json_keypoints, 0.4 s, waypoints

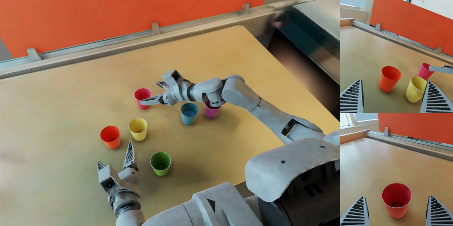R 625 60 122, 67 52 -53, 62 -79 0, 118. L 357 263 169, 93 1 -37, 13 -94 31, 119. Camera -57 209 903, 56 -20 -80, -34 -94 0
{"right": {"points": [545.1, -3.5, 185.2, 582.6, 114.0, 122.1, 667.8, 5.0, 121.5]}, "left": {"points": [244.9, 261.9, 213.3, 365.8, 197.8, 191.0, 347.2, 328.5, 147.6]}}

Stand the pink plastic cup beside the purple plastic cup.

{"right": {"points": [548.0, -0.7, 186.6, 586.1, 117.0, 123.3, 671.5, 6.1, 123.4]}, "left": {"points": [244.9, 261.9, 213.3, 365.8, 197.8, 191.1, 347.2, 328.5, 147.5]}}
